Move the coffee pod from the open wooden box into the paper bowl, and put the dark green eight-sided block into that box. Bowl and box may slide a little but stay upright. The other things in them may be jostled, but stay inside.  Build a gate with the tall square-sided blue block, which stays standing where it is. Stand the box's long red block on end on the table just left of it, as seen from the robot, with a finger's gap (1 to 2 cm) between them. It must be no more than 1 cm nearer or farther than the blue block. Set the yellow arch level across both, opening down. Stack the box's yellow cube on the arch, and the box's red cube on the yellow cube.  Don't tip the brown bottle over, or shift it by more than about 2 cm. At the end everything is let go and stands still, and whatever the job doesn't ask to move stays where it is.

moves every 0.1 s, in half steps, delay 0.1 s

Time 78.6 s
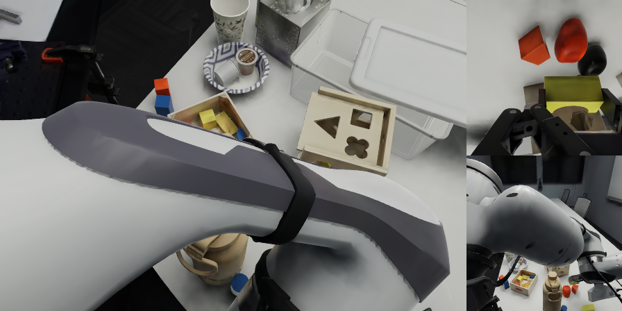C564 R533633285502584554414474544060e435513279

R372446648434538592490
R350468638430538587490
R340482627429540583490
R337500617428538573490
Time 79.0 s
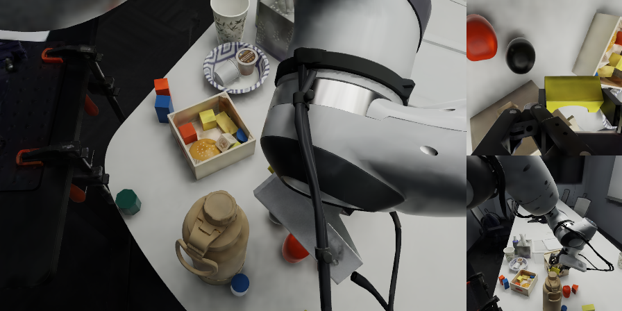C564 R517628312469590531440457567060e443496299

R337512612430536566490
R343520609432532559490
R346524609432528553490
R354524610434524546490
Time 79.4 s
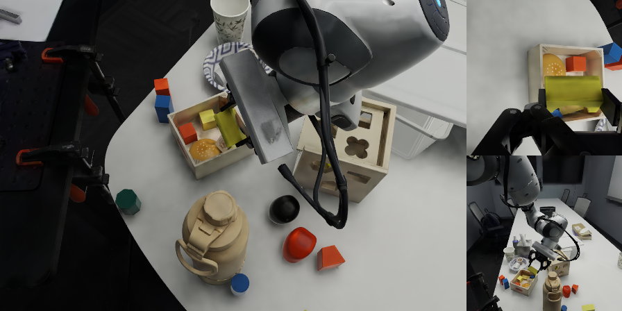C564 R493632333444582511467465588060e448491315

R360526613436520542490
R373528607441516538490
R386532601445514534490
R412532582454512526490
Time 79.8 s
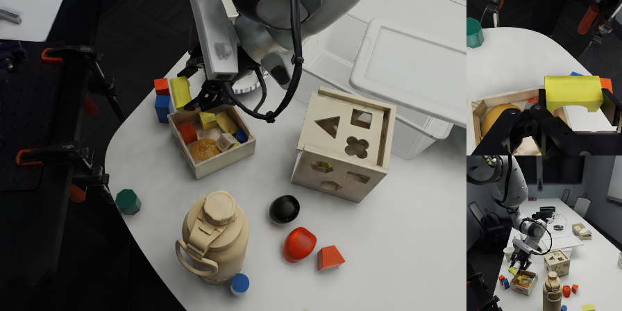C564 R473635353429570495480486597060e453493328

R433532566463510521490
R459532541475508514490
R481534521485508510490
R498534507490506506490
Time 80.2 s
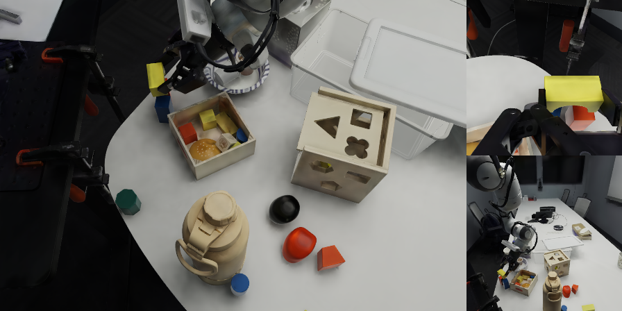C564 R462640362423563488483498598060e457498335

R508534501494506505490
R511532498495504504490
R511532501496504501490
R513524502
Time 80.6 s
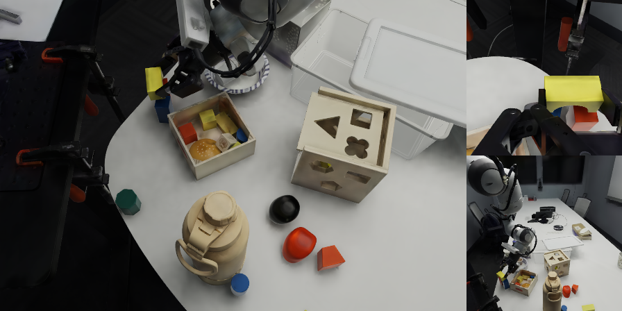C564 R462643362422562489484498599060e458501336

R513518502
R513514502
R514512501
R513512502
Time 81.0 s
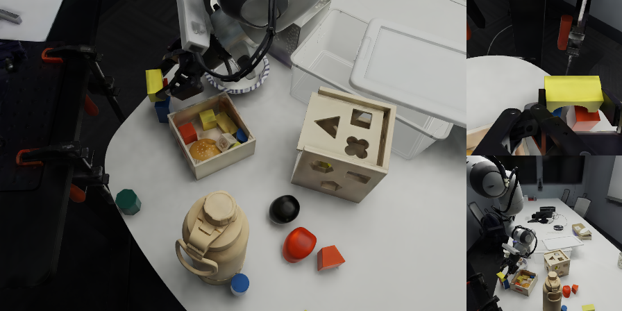C564 R462644362422561489485498599060e459502336

R511512501
R507508502
R503506500
hold
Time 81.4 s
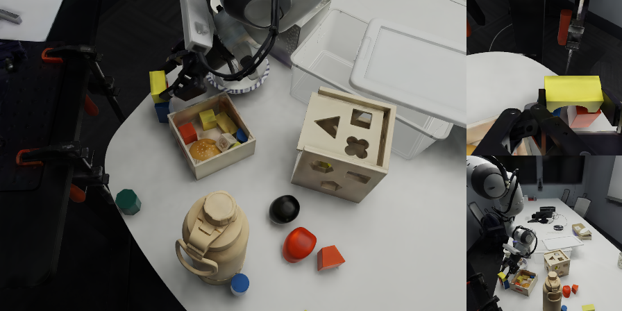C564 R463646363422562489485500599060e459503336

hold
R499496498
R499496498
R499496498
R499496498
R499496498
R499496498
R499496498
R499496498500500503519
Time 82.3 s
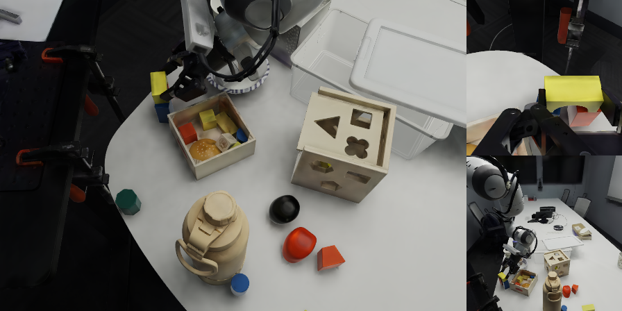C564 R464646362422562489486500599060e460504337

R499496498500500503519
R499496498501500502519
R500498500500500500513
R500498500500500500505
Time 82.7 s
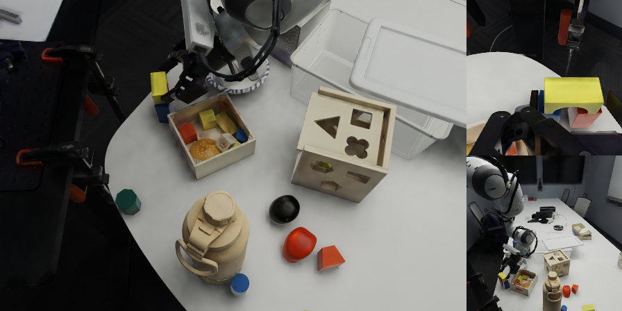C564 R463646362422561488485500599079e460504337

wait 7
R507486502
R515472503
R525456505
R531442508
